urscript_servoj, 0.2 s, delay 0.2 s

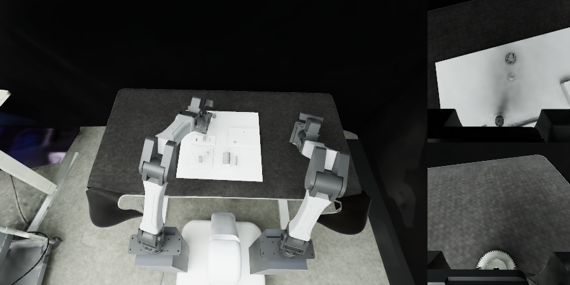R joints -14 115 65 11 0 0, 483 -369 23, 76 -18 -63, -24 -97 0, 47. L joints -17 127 99 -27 0 1, 507 99 43, 55 -16 -82, -30 -95 -1, 36. Camera -122 18 969, 52 2 -85, 3 -100 -1
servoj([-0.2487, 2.0037, 1.1378, 0.1864, -0.0063, 0.0010]) # right
rq_move(92) # right
servoj([-0.2894, 2.2178, 1.7343, -0.4742, -0.0019, 0.0186]) # left
rq_move(130) # left

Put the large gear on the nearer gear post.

servoj([-0.2478, 2.0040, 1.1377, 0.1882, -0.0125, -0.0072]) # right
rq_move(90) # right
servoj([-0.2188, 2.1597, 1.7948, -0.5949, -0.0010, 0.0085]) # left
rq_move(132) # left
